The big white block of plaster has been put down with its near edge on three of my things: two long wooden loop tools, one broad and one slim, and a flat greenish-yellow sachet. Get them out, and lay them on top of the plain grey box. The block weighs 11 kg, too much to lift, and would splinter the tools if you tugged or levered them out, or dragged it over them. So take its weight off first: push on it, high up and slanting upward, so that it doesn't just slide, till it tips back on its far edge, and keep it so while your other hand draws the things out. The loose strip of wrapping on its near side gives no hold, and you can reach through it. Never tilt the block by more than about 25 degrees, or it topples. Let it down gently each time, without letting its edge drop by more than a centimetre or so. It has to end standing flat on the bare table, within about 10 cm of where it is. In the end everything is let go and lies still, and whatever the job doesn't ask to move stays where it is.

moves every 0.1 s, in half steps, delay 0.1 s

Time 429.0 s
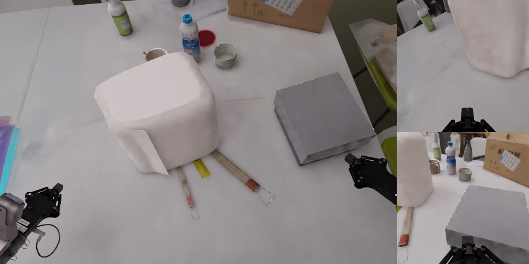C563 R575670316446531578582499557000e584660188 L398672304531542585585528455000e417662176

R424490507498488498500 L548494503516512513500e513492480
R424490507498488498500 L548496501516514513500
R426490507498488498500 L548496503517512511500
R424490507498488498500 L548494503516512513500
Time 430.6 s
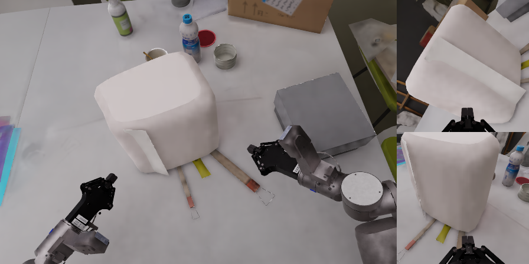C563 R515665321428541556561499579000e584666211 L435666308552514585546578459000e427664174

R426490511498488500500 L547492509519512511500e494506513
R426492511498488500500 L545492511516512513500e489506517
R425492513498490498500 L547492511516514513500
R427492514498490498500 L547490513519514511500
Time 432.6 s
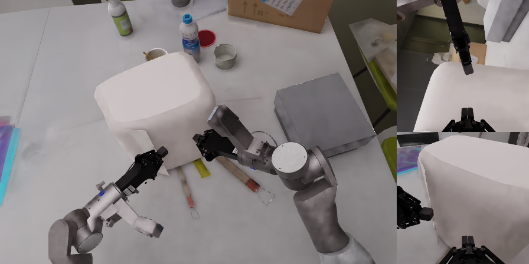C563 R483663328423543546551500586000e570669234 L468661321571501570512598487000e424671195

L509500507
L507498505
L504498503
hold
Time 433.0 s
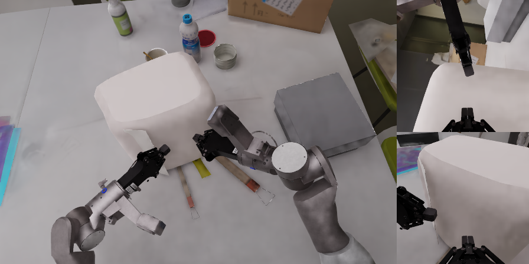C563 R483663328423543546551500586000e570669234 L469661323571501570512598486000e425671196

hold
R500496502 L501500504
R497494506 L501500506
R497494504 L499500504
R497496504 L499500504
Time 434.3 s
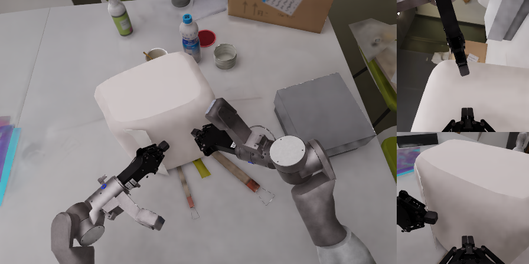C563 R482660331423543546552500586000e569668238 L468661325571501570512598486000e424672199

R497494504 L499500504
R497494506 L499500506
R497494506 L499498508
R497494506 L499498508
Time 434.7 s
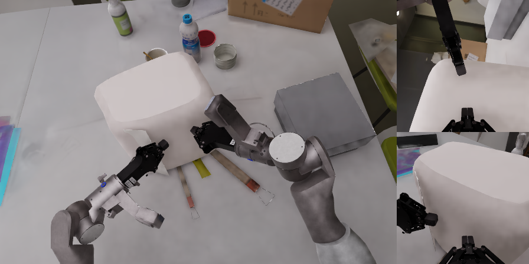C563 R482659332423543547552500586000e569668239 L468661326571501570512598486000e423671200

R497496504 L499500506
R497494504 L499500504
R497494506 L499500506
R497494504 L499500504
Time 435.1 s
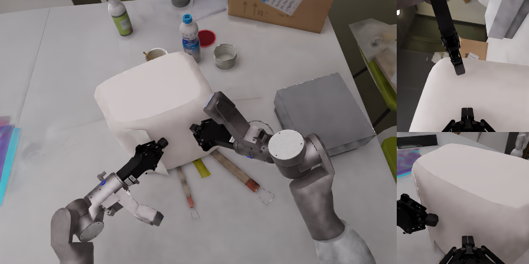C563 R482658333423543547552500586000e568668241 L467661328571501570512598486000e422672201

R497494504 L499500504
R495494503 L497500508
R500500500 L500500500
hold
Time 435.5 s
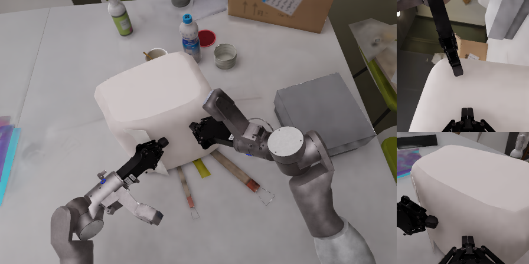C563 R482658334423544546552500586000e568667242 L467661328572501569512598487000e422672202

hold
hold
R502498502 L498498502
R501494504 L497494504
R503492507 L495492505
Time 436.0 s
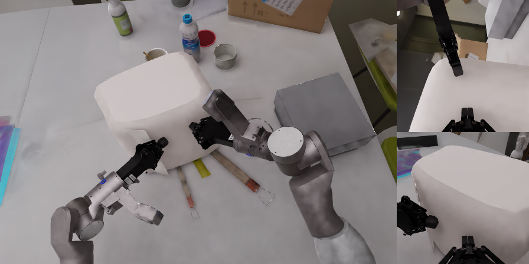C563 R481658334423543546551500586000e568667242 L467661328572501570512598486000e422672202

R503490507 L493490505
R505488509 L491488507
R504486511 L491486509
R504488511 L491486507
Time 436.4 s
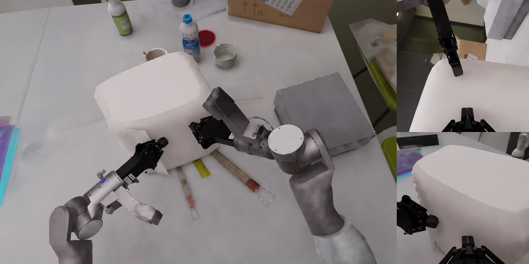C563 R481658334422544545551501586000e568667243 L467661328572502569511598485000e422671202

R505488509 L491488507
R505488509 L491488507
R504488511 L491490507
R504488511 L491490507
R505488509 L491490507
R505488509 L491490507
R505488509 L491490507
R504486511 L491488509
R506484513 L489486508
R506482513 L488484510
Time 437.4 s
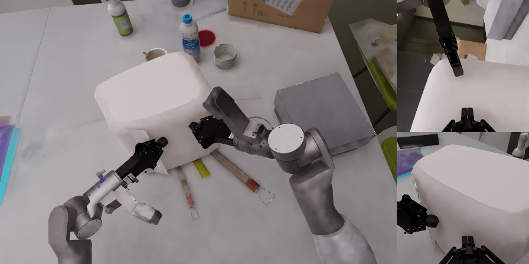C563 R481657334422545544550502586000e568667243 L467661328572502569511598485000e421671203

R506482513 L486482510
R506478515 L486480512
R506476517 L484478516
R505474519 L481476517
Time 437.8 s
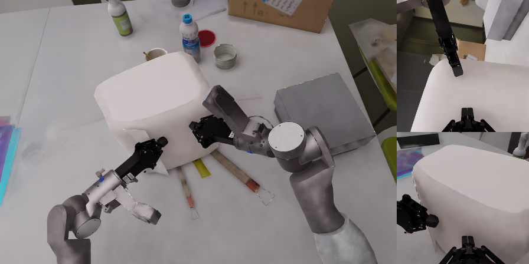C563 R481657334422545544550502586000e568666244 L467660328573503568510598484000e421671203

R505474521506504501500 L481472519
R505476521504504501500 L481472519505496497500
R503476521 L481474519505496497500
R503476521506502501500 L481474519504496499500
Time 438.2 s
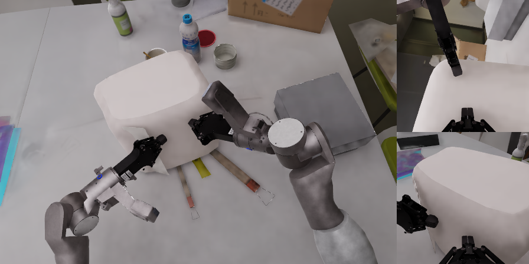C563 R481656335422545544550503586000e567666245 L467659329573503568510598484000e420671204

R503478519506502501500 L481474519502494498500
R501478518506504501500 L481476519503494496500
R501478520506504501500 L481476521505494497500
R501478520 L479474521504494499500
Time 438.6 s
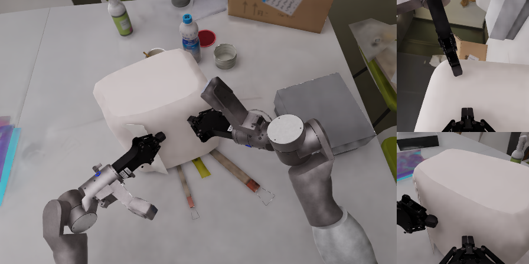C563 R481654337422545544550502586000e567665247 L466657330574503568511598485000e419671206

R501478520 L479476521
R499478520 L479476521
R499478520 L479476521
R499478520 L479478521
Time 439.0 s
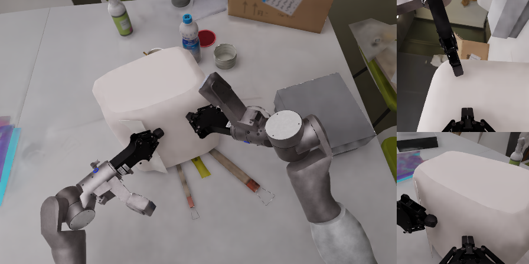C563 R480652338422545544551502586000e566664249 L465655332573502568510598485000e418671208

R499478520 L478480523
R497478520 L478480523
R497478520 L478480523
R497478520 L478480523
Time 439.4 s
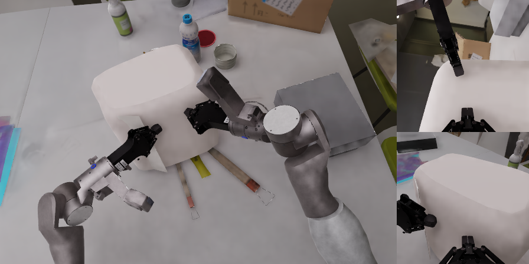C563 R479651341422544545551502586000e565663251 L464653334573502568511598486000e418671210

R497478520 L478480523
R495480519 L478482525
R495480519 L478482525
R495480518 L478482525
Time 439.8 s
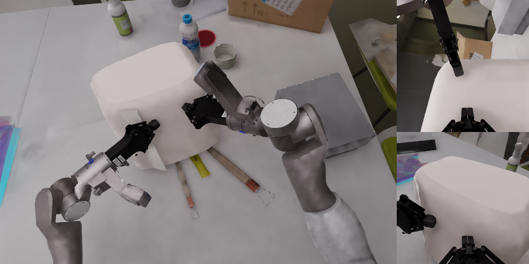C563 R478649343423544545551502586000e563662254 L464652336573502568511598486000e417670212

R495482518 L478482525
R493484517 L478482527
R493486517 L478482527
R494486515 L478482527
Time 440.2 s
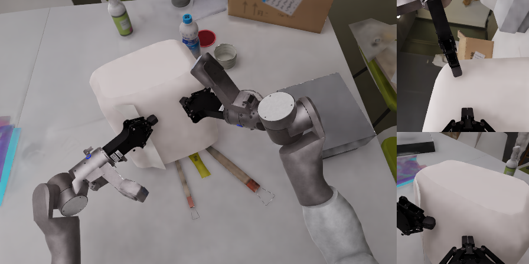C563 R477646346423544546551501586000e562660257 L462650338574502568511598486000e416670215

R492488515 L476482529
R492488513 L476482527
R492490511 L478484525
R495492507 L478486523
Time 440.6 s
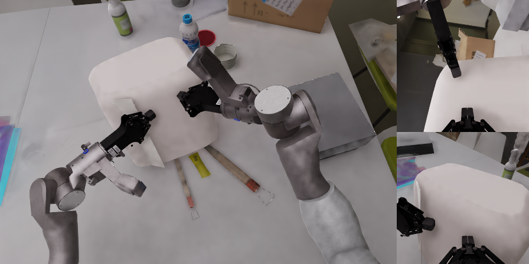C563 R475644349423543546552500586000e560659259 L461648341574502567510598486000e415669218

R495494505e506490513 L478486523
R495494507e506490513 L478486523
R499498508 L479488521
R499496506 L479488519
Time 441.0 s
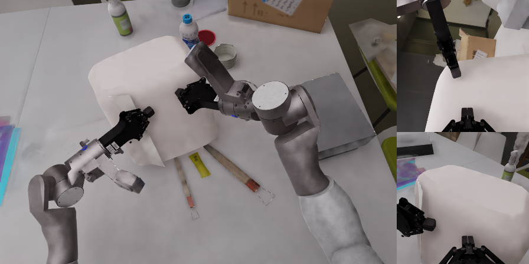C563 R474643350423543546552501586000e561657261 L461647342574502568511598486000e415669220

R497496504 L479490519
R496496501 L481490517
L482492515
L482494513
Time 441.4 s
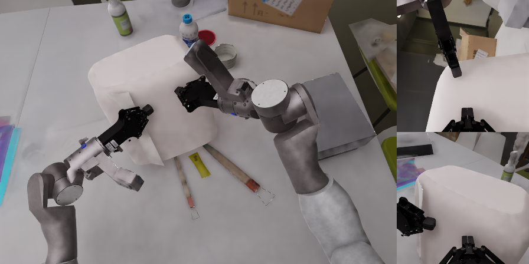C563 R474643351423543547552500586000e561657262 L460647343574501568511598486000e415669221

L482492513
L482492513
L482494513
L482494513
L482492513
L482492513
L482494513
L482494513
L482492513
L482492513
R503498496 L482494513
R503498492 L482494513
R509492477 L482492513
R513490464 L482492513
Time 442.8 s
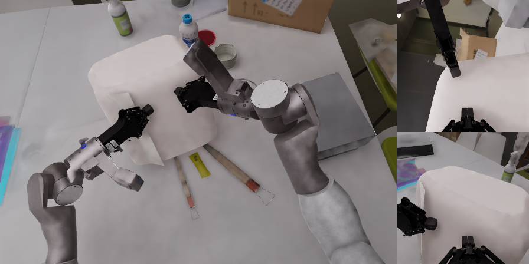C563 R474642350423543546552500586000e561657261 L460647343574501568511598486000e415669221

R523502455498502498500 L482494513
R530518450495504495500 L482494513
R534542461495506493500 L482492513
R532556472497508493500 L482492513
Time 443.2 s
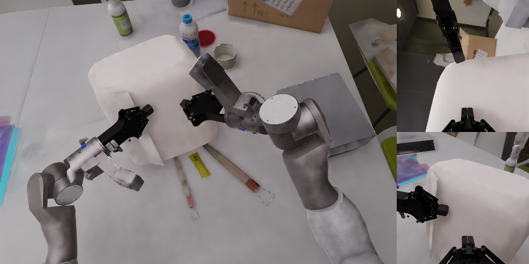C563 R479644341425546547553501585000e564661256 L460647343574501568511598486000e415669221

R532566476495508493500 L482494513
R531568478493506493540 L482494513
R531568480493506493540 L482492513
R531568482495506493538 L482492513
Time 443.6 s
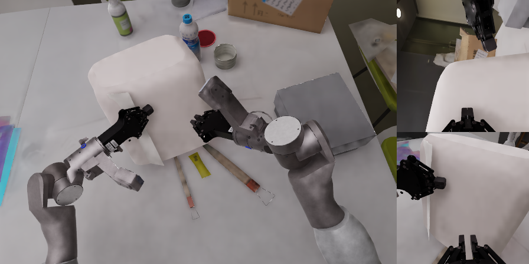C563 R485657336430552549557501582019e568665247 L460647343574501568511598486000e415669221

R531568482495506493519 L482494513
R533570483493508491507 L482494513
R531570482493508493500 L482492513
R529568482495506493500 L482492513
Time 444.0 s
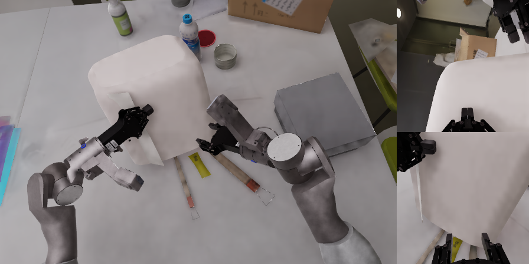C563 R490670333435557550561501579047e571667239 L460647343574501568511598486000e415669221

R531570482495506493500 L482494513
R531572484493508493500 L482494513
R531574484493508493500 L482492513
R528572486493506493500 L482492513
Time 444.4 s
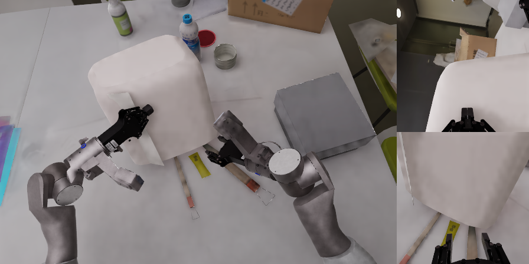C563 R496684330440562551565501576047e573669231 L460647343574501568511598486000e415669221

R526566486493506493500 L482494513
R520544491497504495500 L482494513
R513536494 L482492513
R512536498498502498500 L482492513
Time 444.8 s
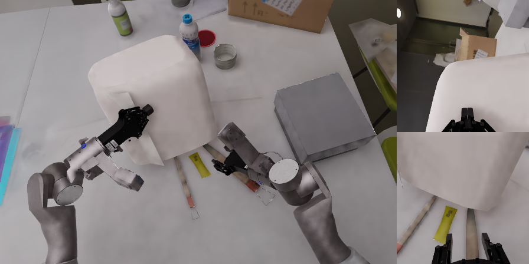C563 R499694328444566550567501574047e574670226 L460647343574501568511598486000e415669221

R513536496 L482494513
R509528495 L482494513
R508524497 L482492513
R508520497 L482492513
